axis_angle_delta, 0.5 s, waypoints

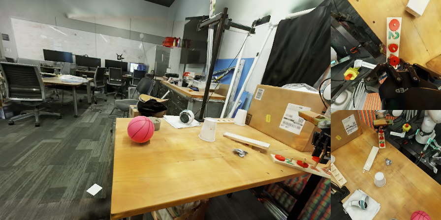R 350 -239 65, 1 -1 -100, 80 -60 1, 36. Camera 91 535 330, 91 -30 -29, -28 -95 13

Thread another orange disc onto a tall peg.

position: 0.6 -0.1 -2.7; rotation: 0.55 0.73 0.41 0.7; gripper: 0.0
